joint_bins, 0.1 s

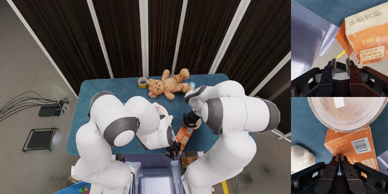R joints 17 6 -24 -153 38 131 -23, 327 -220 71, -25 46 -85, -88 -48 0, 3. L joints -12 16 -49 -152 -59 153 -83, 123 -134 54, -46 -33 -82, 58 -81 0, 22. Camera -114 39 1102, 56 1 -83, -2 -100 -3

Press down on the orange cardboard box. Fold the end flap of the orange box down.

128 128 128 128 128 128 128 8 130 130 127 127 124 128 132 66
